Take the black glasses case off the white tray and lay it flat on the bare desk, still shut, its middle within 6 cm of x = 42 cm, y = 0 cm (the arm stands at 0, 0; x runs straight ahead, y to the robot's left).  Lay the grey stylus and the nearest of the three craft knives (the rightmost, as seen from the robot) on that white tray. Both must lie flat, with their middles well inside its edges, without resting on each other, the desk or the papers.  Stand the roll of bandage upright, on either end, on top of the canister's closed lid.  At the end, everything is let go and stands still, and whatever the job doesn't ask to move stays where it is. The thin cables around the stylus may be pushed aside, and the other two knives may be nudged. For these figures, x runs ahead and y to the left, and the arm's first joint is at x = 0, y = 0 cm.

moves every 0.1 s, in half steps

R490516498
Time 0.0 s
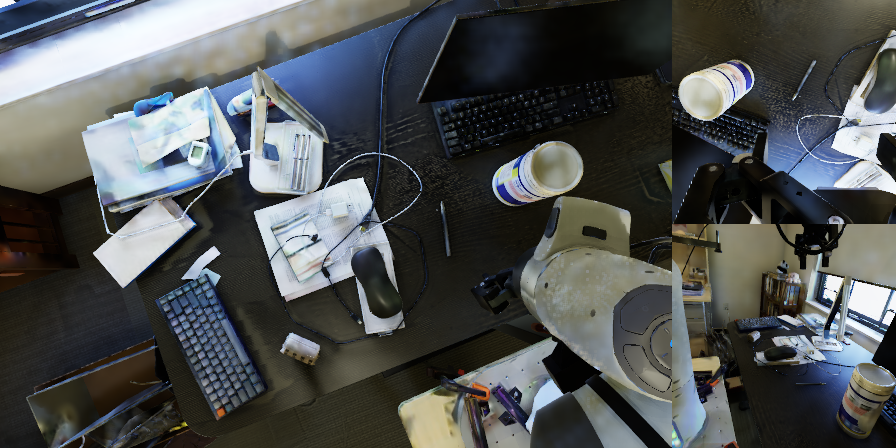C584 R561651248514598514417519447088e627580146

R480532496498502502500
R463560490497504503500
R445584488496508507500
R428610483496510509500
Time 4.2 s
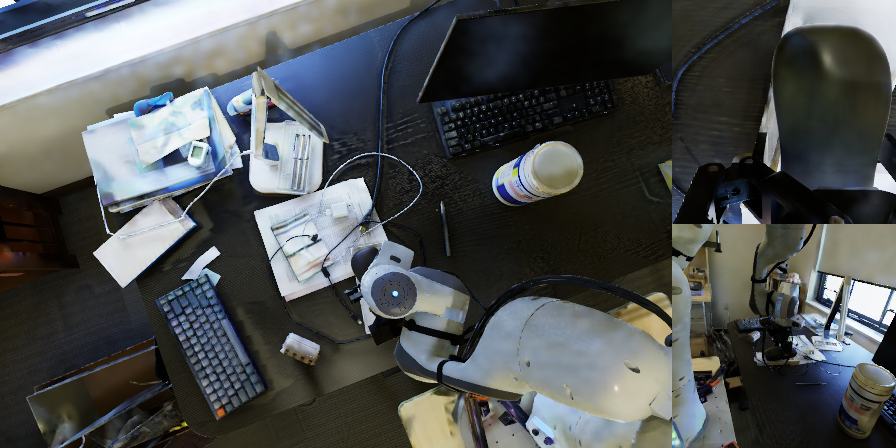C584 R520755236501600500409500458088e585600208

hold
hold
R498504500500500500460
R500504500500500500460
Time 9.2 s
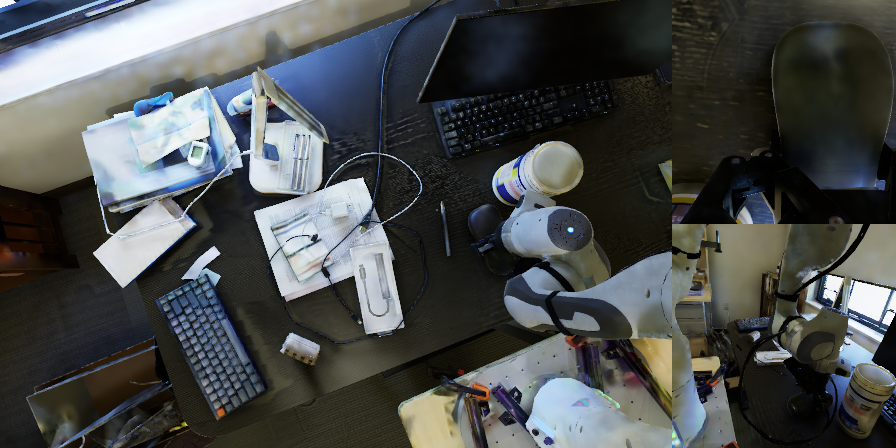C584 R591759261500600500409500459067e612595216

R500496498500500500521
R500496498500500500521
R500496498500500500514
R500476498500500500505
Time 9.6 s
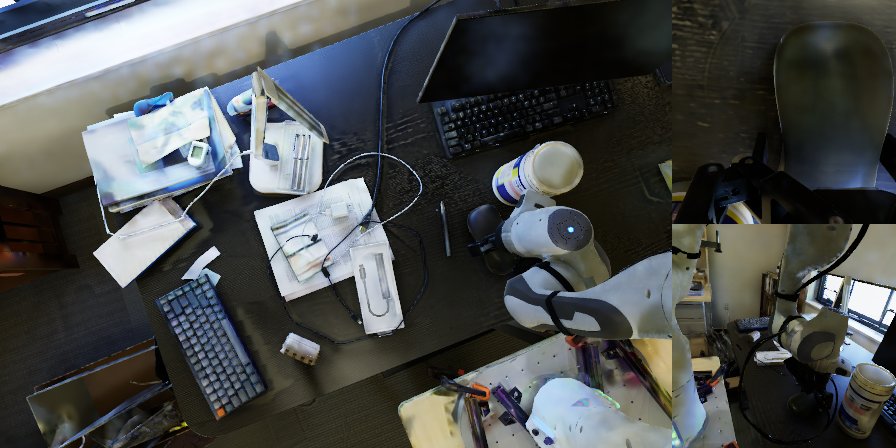C584 R591759261500600500409500459089e612594215

R501454496
R499420494
R498390491
R467390499498512500500
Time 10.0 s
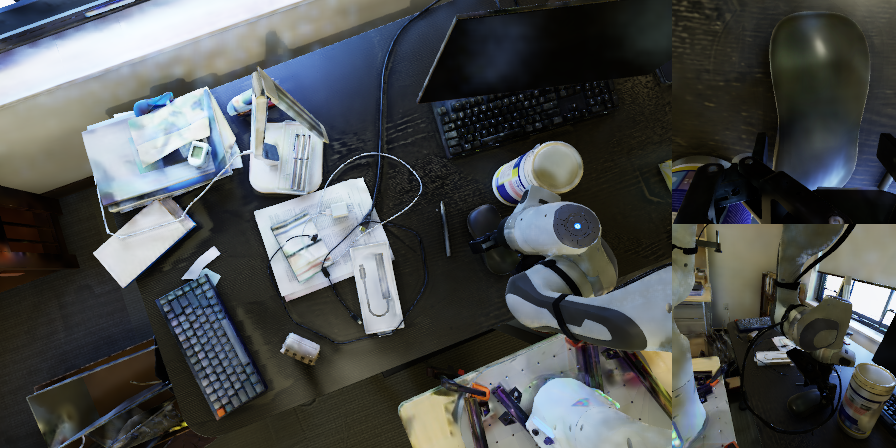C584 R588749263499600501408500460089e614590209

R438398505498522498500
R397446513498534500500
R367490521496544499500
R375534523494542501460
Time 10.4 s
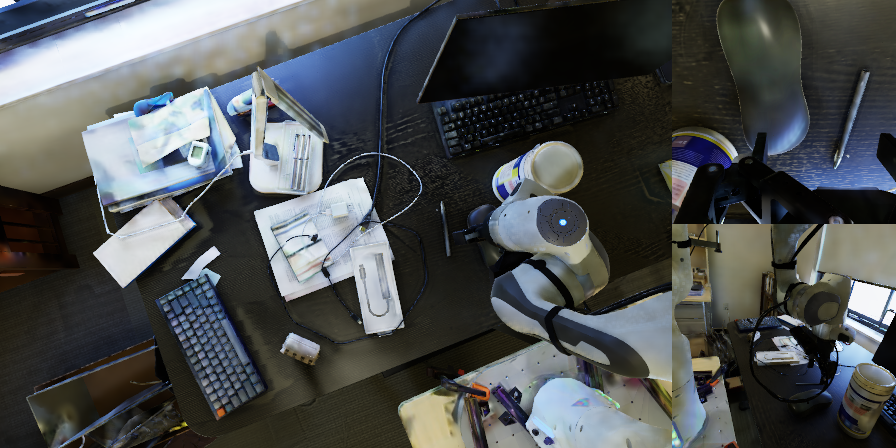C584 R575739265500600503403501476087e612586200

R393564524494536501460
R436584521492524500460
R467590520492514500460
R486572519496506501460
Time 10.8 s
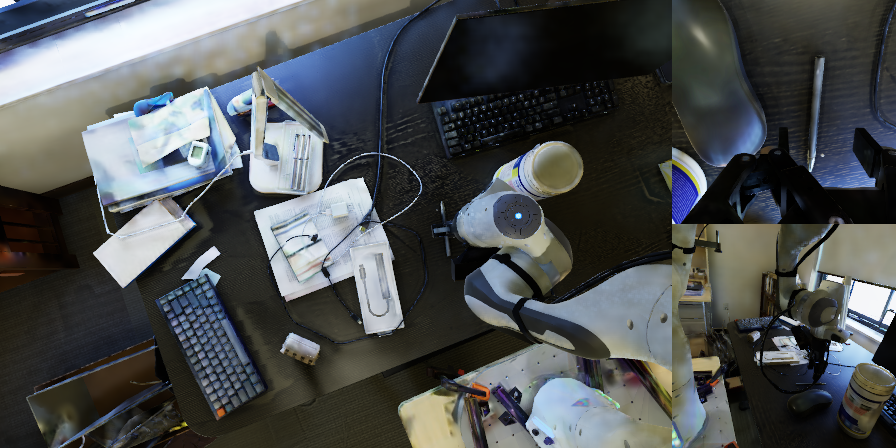C584 R565746266501600500401501487052e606590208

R490550518498502502464
R491532514500502502473
R489520512500502502483
R488516510500500502493
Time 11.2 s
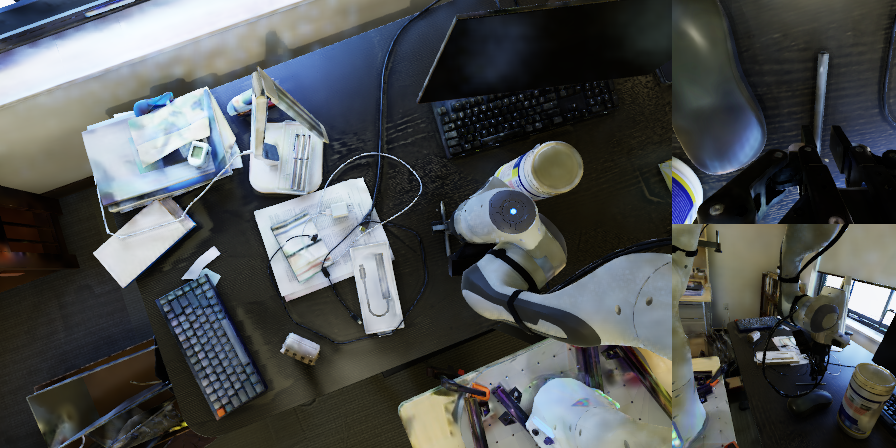C584 R565749268501600500401501488020e605593211

R490516508
R492516507
R495514503
R498510502
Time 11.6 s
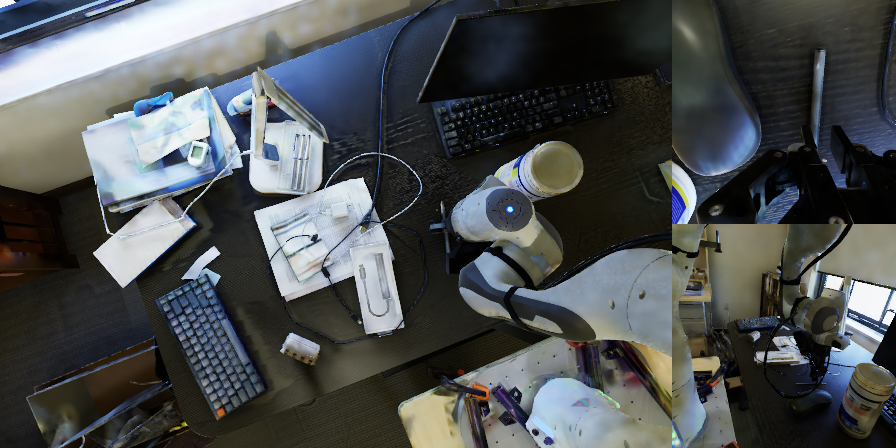C584 R564751268500600500401500489020e604594213

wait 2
R500496500
R500496500
R502496498
R502496498
R502496498
R502496498
R502496498
R502496498
R502508498
R503520497
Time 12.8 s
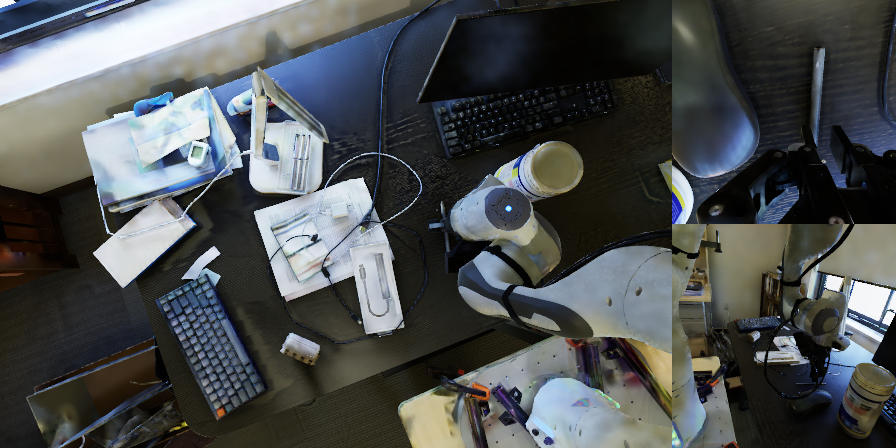C584 R563752269500600500401500488020e604595214

R503530497
R501540496
R499544496
R497546497
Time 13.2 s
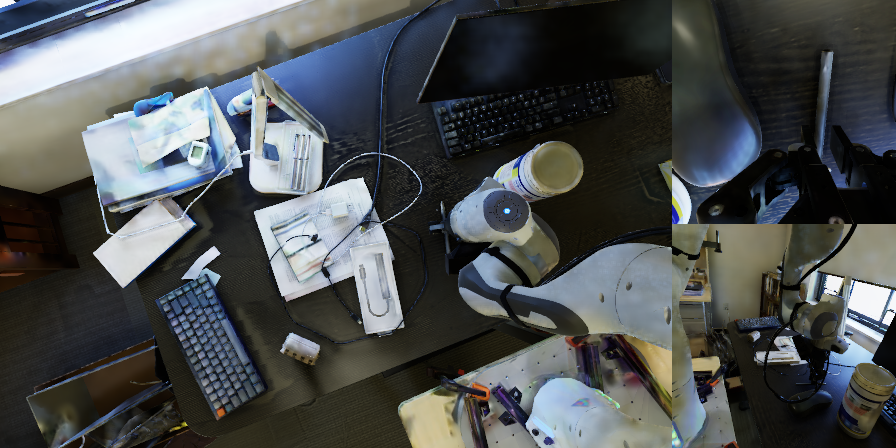C584 R564755268500600500401500487020e603597215

R496536499
R493526503
R493518505
R493512505
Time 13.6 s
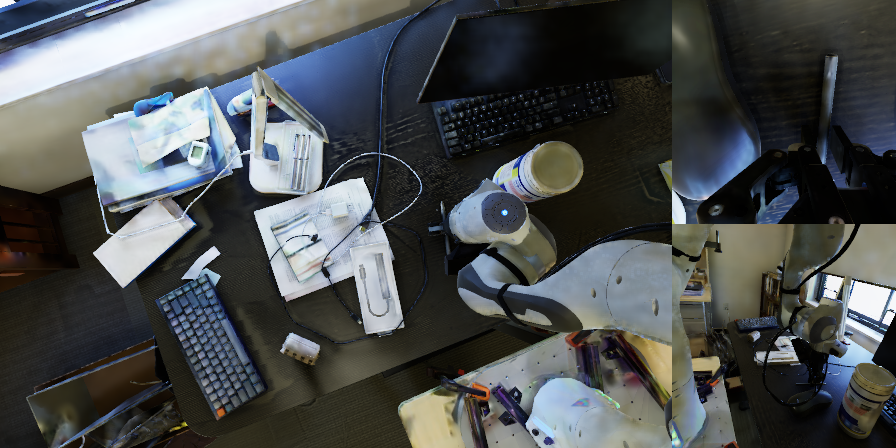C584 R564758268500600499401500487020e602598217

R493512505
R495512503
R495510503
R498508502
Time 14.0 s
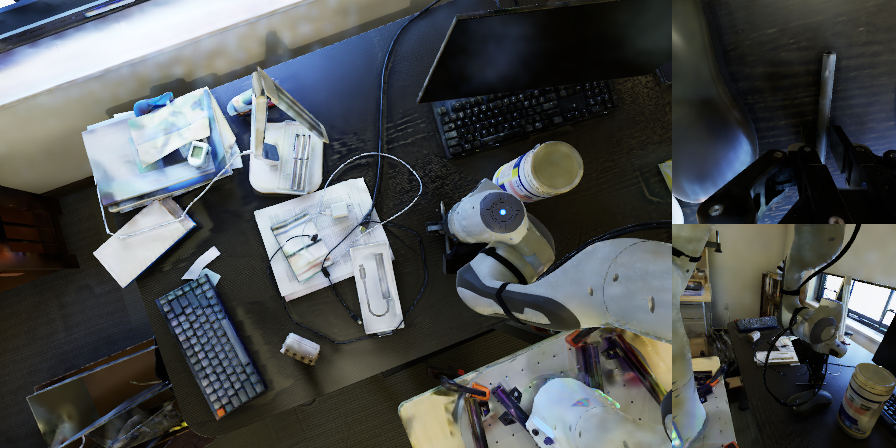C584 R564759268500600500401500488020e602599218

R498504502
hold
hold
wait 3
R500496498
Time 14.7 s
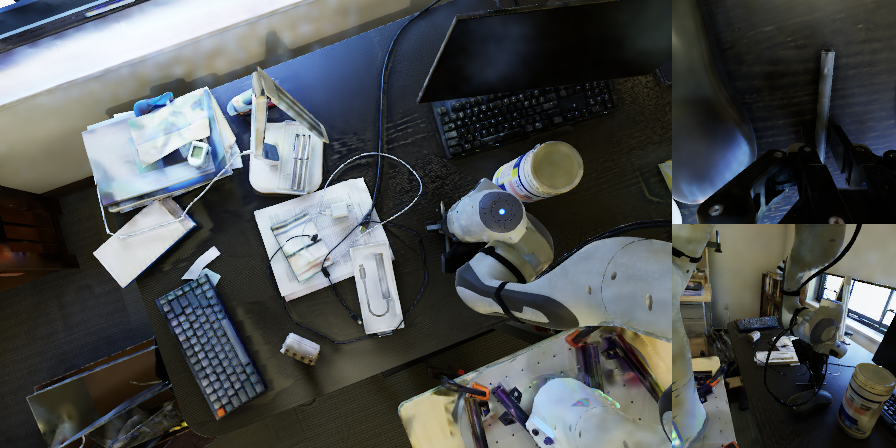C584 R563759268500600500401500488020e601599218

R500498498500500500480
R500498498500500500480
R500498498500500500482
R502498498500502500492
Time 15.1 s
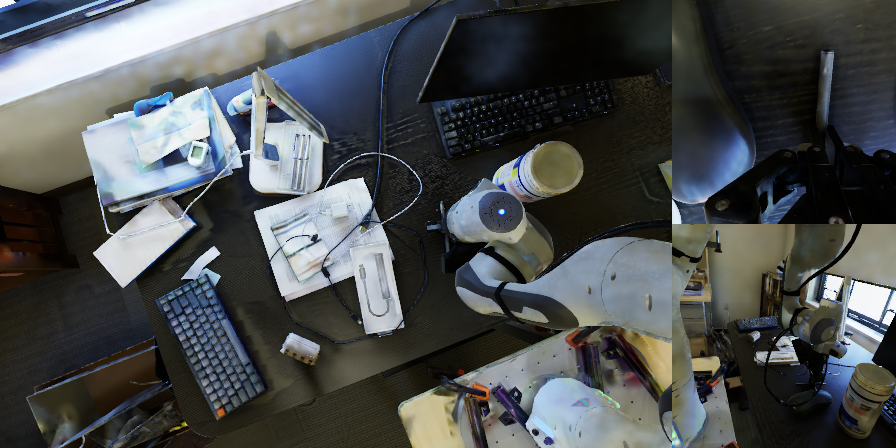C584 R563759268500600500401500488009e601599218

R502498498500502500492
R502498498500500500492
R503486497
R503476495
R503460495
R504444493
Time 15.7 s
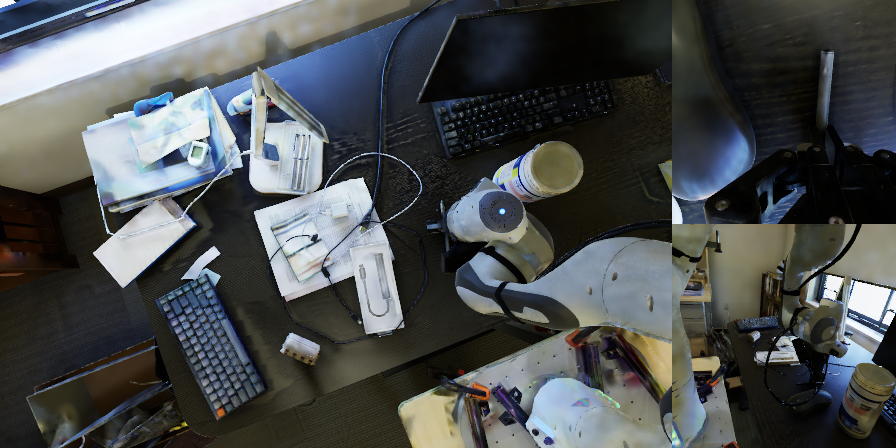C584 R563758269500600500401500489009e602599217

R502416490
R499394484
R473402455
R449418430497496497492
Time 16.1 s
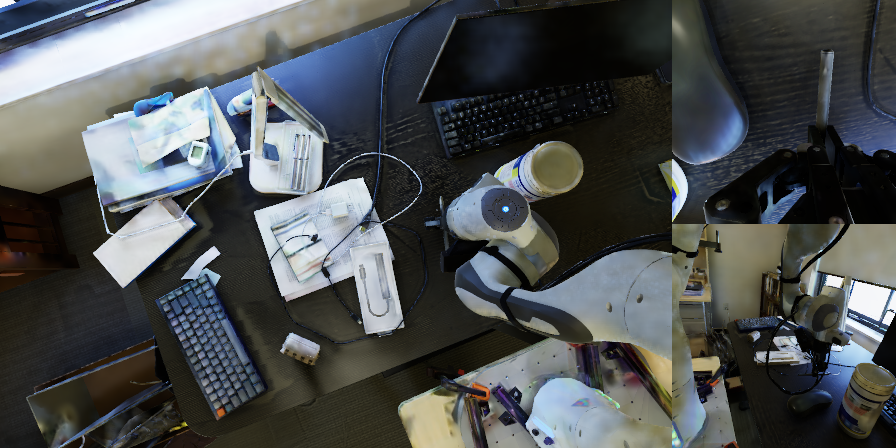C584 R559747269499600502401499489009e603593211

R417446399497494497492
R395468380495494497492
R382482373495494497492
R381488375497494497492
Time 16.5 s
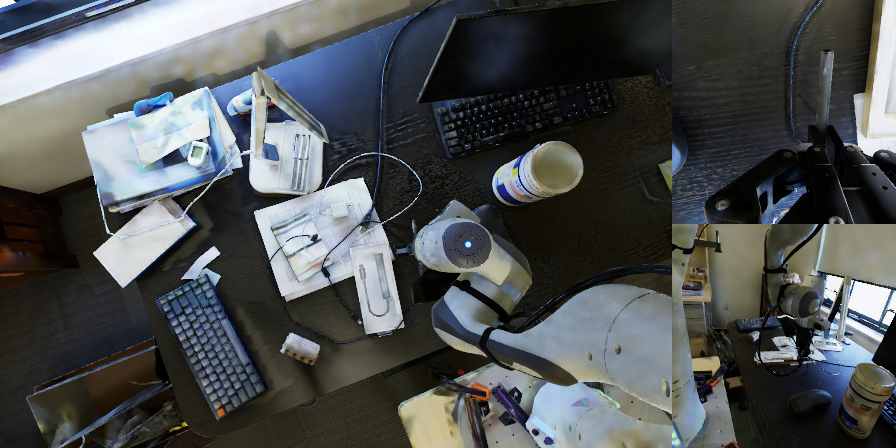C584 R541744253498600501401499485009e599591204

R395490390497496497492
R405492406499496496492
R428504434499496496492
R444520453
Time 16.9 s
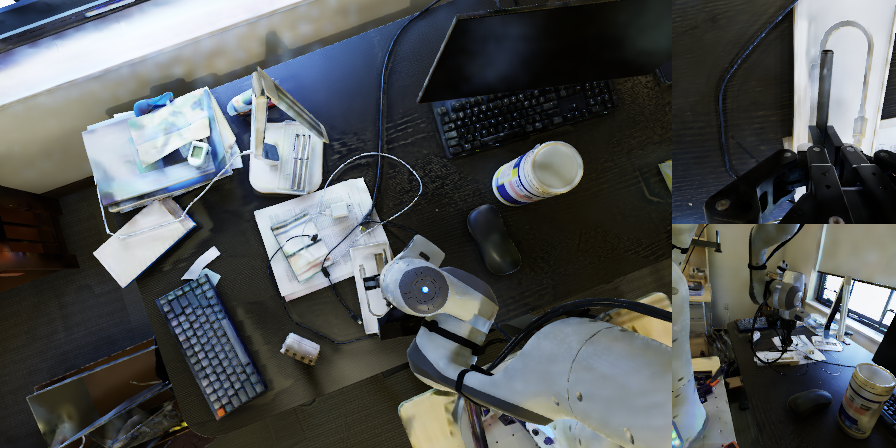C584 R526744238498600501402498482009e592591200

R467538475
R482550488
R492546500
R492538507
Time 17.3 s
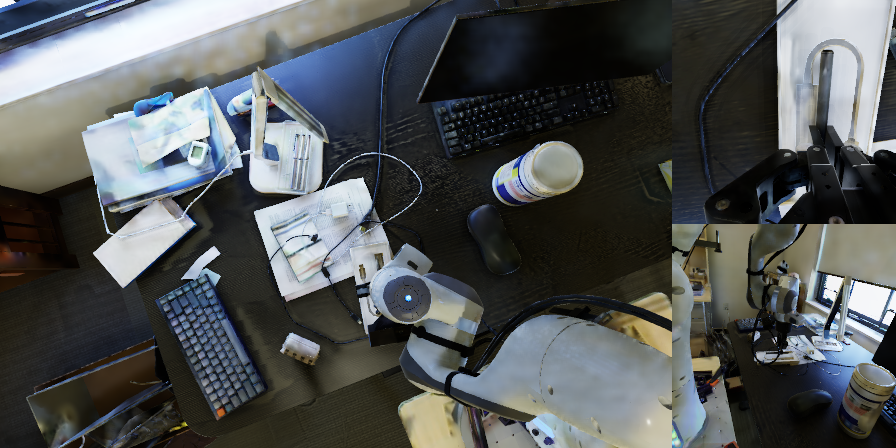C584 R524750235500600500402500482009e588595202

R492528507
R492520507
R493518505
R493516505
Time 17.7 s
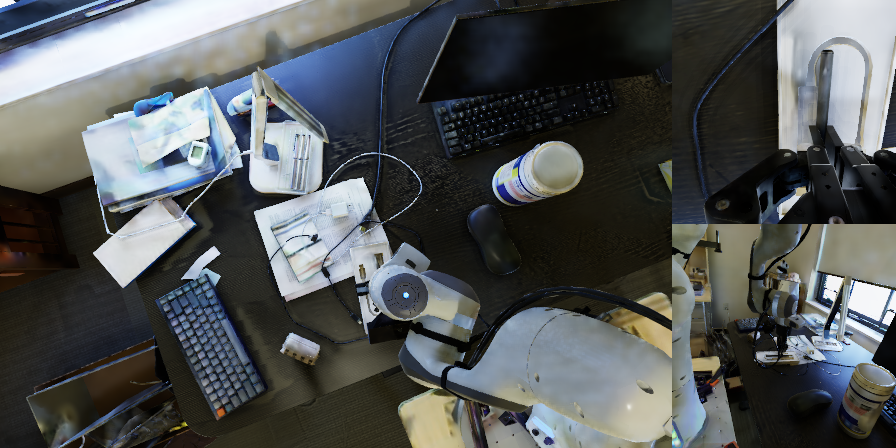C584 R524753235500600500402500482009e586597204

R493516505
R491518504
R491512504
R493508505
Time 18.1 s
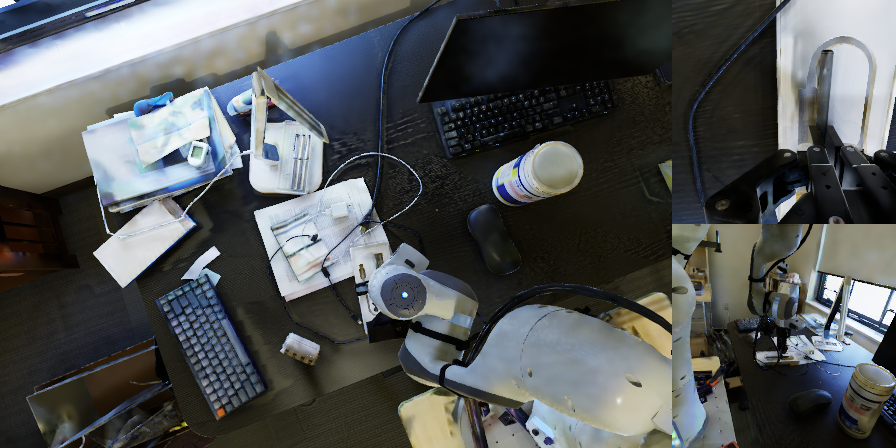C584 R524755235500600500402500482009e585598205

R493506503
R495506503
R495506503
R495506503
R495506503
R496506501
R498506502
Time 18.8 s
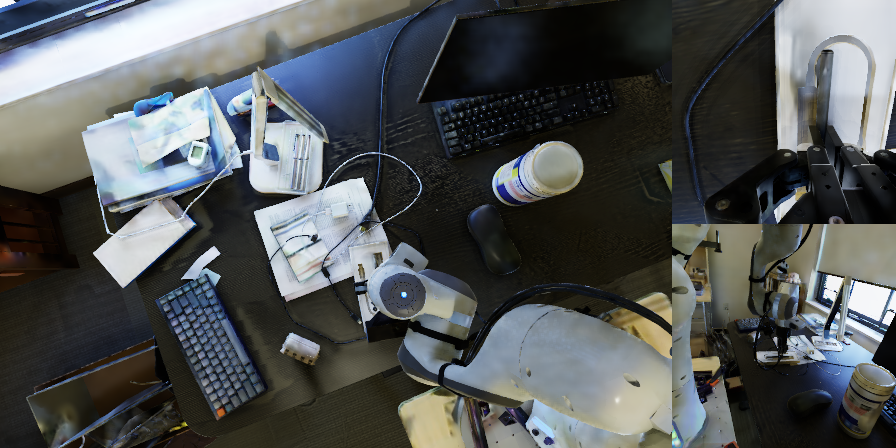C584 R523755236500600500402500482009e585598205

R498506500
R500506500
R500506498
R500506498
R500506498
R500506498
R500506498
R500506498
R500506498
R500502498498500500514
R500496498498500500514
